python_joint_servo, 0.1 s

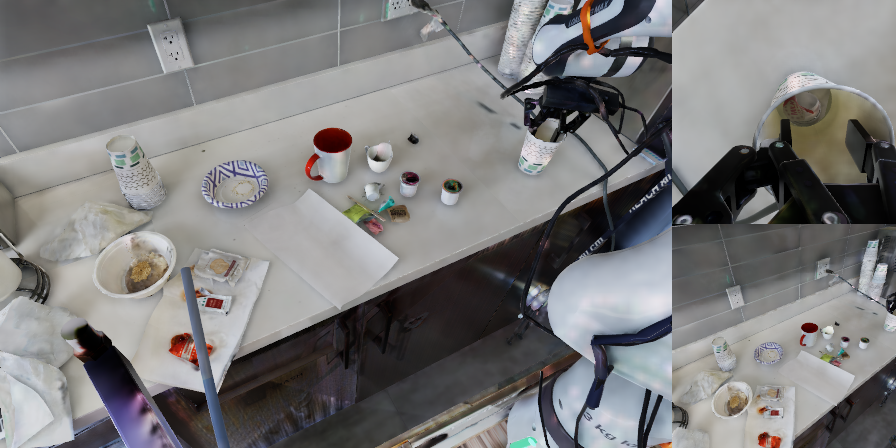R joints -55 32 21 -106 -15 135 10, 518 -379 91, 0 1 -100, 61 79 0, 46. Camera -22 374 747, 58 -25 -78, -39 -92 0
arm.servo_j([-0.966, 0.553, 0.361, -1.842, -0.258, 2.361, 0.171])
arm.gripper.move(0.046)

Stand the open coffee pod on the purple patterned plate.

arm.servo_j([-0.968, 0.459, 0.371, -1.900, -0.255, 2.370, 0.178])
arm.gripper.move(0.049)
